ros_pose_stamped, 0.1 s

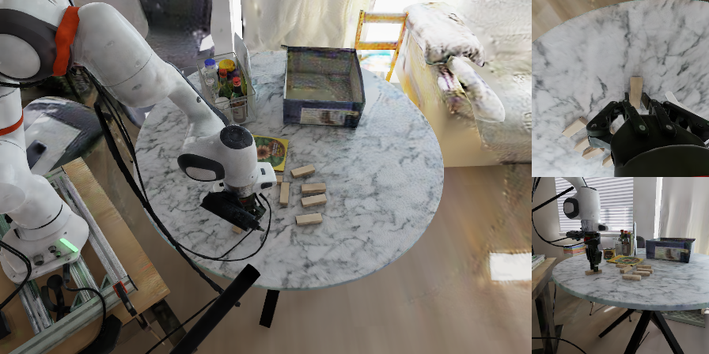R 422 -270 25, 0 0 -100, -35 94 0, 35. Camera 131 -729 942, 38 47 -80, 78 -63 0
pose: {position: {x: 0.4216, y: -0.2701, z: 0.0252}, orientation: {x: 0.177, y: -0.984, z: 0.002, w: 0.001}}
gripper: {position: 0.0353}

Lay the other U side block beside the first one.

pose: {position: {x: 0.4425, y: -0.2673, z: 0.0817}, orientation: {x: 0.233, y: -0.973, z: -0.004, w: 0.003}}
gripper: {position: 0.0354}
